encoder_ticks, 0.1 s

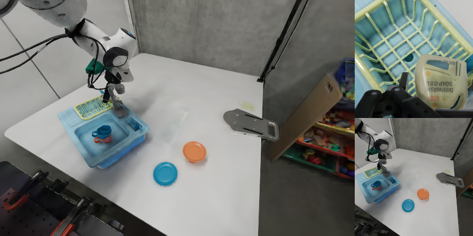R joints -11 55 25 -88 10 125 60, 617 203 120, -27 45 -85, 86 51 -1, 80. Camera 218 -366 568, 65 27 -71, 40 -92 2
1920,2674,2331,1043,2165,3475,2732,80

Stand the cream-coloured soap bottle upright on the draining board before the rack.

1922,2673,2327,1036,2162,3498,2720,80
